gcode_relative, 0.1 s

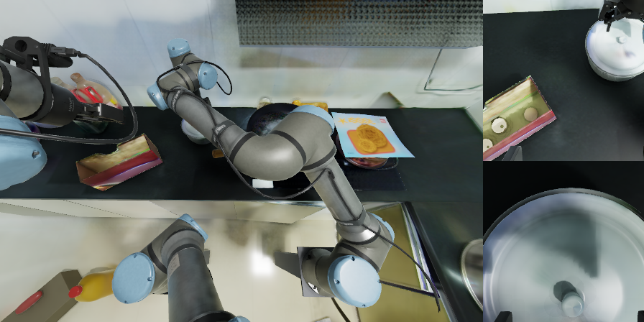R 661 230 147, 0 0 -100, -18 -98 0, 88. L 370 364 436, 48 3 -88, 0 -100 -3, 88. Camera 79 7 773, 46 1 -89, 1 -100 0

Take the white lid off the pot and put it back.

T1 G91 G1 X-1.7 Y0.7 Z-9.6
